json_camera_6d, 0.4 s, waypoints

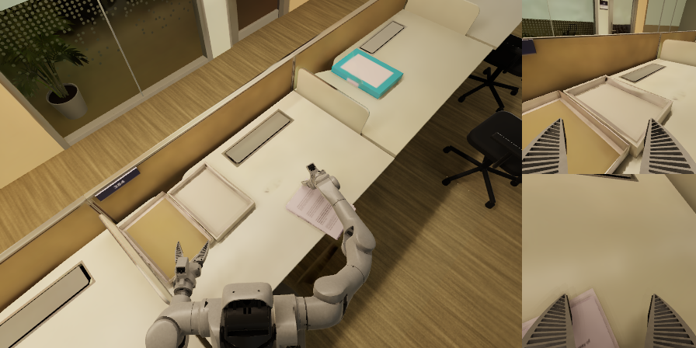R 287 18 1639, 1 -8 100, 86 -51 -5, 119. L -296 305 1298, -2 -58 82, 100 -4 0, 119. Camera 1452, -1 -52 -86
{"right": {"position": [0.287, 0.018, 1.639], "rotation": [-0.508, -0.859, -0.065, 0.861, -0.506, -0.048], "gripper": 0.119}, "left": {"position": [-0.296, 0.305, 1.298], "rotation": [-0.034, -0.816, -0.577, 0.999, -0.039, -0.004], "gripper": 0.119}}

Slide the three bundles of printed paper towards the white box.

{"right": {"position": [0.301, 0.030, 1.638], "rotation": [-0.510, -0.859, -0.049, 0.860, -0.508, -0.046], "gripper": 0.119}, "left": {"position": [-0.296, 0.305, 1.298], "rotation": [-0.034, -0.816, -0.577, 0.999, -0.039, -0.004], "gripper": 0.118}}
